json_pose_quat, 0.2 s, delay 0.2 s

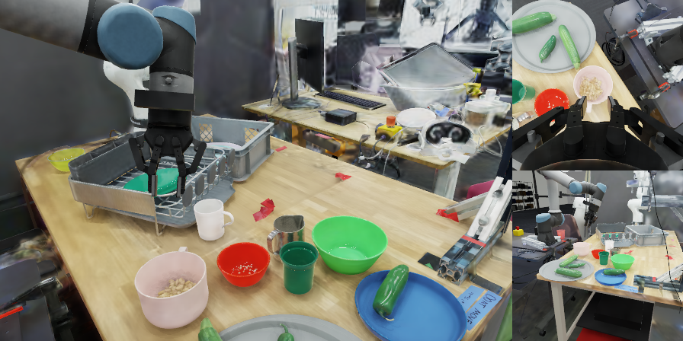R 395 -8 237, -32 -23 -92, -82 55 15, 35. Camera 180 -547 521, 55 72 -42, 77 -63 -5
{"arm": {"position": [0.395, -0.008, 0.237], "rotation": [0.199, 0.474, -0.857, 0.022], "gripper": 0.035}}

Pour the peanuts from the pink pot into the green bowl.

{"arm": {"position": [0.416, 0.016, 0.123], "rotation": [0.310, 0.383, -0.860, 0.131]}}
